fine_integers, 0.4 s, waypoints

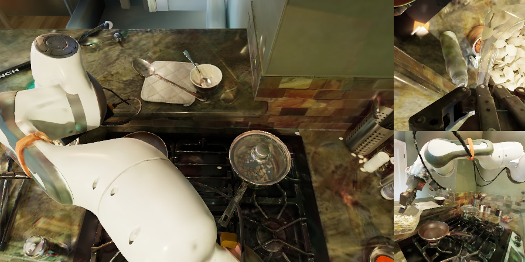R 596 411 285, 6 43 -90, -80 56 21, 3. Camera 230 0 875, 54 4 -84, 6 -100 -1
59629,41106,28531,-12624,25416,5369,309

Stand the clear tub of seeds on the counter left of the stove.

51131,51973,24972,-17855,22364,6243,0
